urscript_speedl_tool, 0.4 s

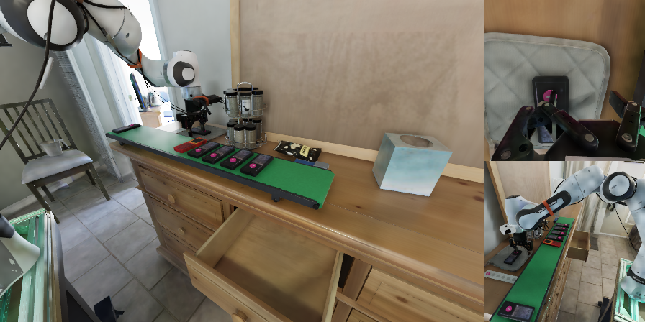R -229 306 879, -1 100 0, -54 0 -84, 80. Camera 335, -2 47 88, 100 4 0

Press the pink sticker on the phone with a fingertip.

speedl(in_tool([-0.001, 0.000, -0.035, 0.00, 0.00, 0.00]), a=5)
rq_move(23)
